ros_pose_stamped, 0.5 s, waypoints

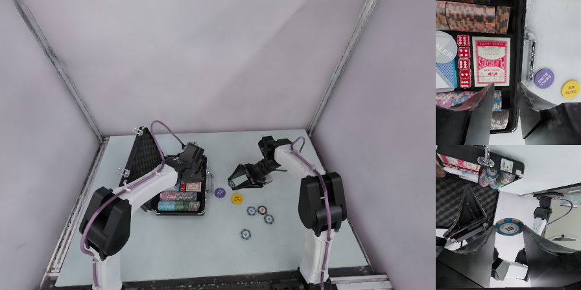R 350 -100 150, -11 70 -71, -94 -31 -16, 39. L 415 50 96, 57 -12 -81, 0 -99 15, 31. Camera -79 -14 869, 66 -3 -75, -5 -100 0
right_pose: {position: {x: 0.3499, y: -0.1000, z: 0.1502}, orientation: {x: -0.765, y: 0.518, z: 0.263, w: 0.280}}
right_gripper: {position: 0.0389}
left_pose: {position: {x: 0.4155, y: 0.0496, z: 0.0960}, orientation: {x: 0.951, y: 0.023, z: 0.300, w: 0.070}}
left_gripper: {position: 0.0311}

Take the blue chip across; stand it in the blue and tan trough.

right_gripper: {position: 0.0280}
left_pose: {position: {x: 0.3396, y: -0.0392, z: 0.1830}, orientation: {x: 0.884, y: 0.168, z: 0.295, w: 0.322}}
left_gripper: {position: 0.0284}
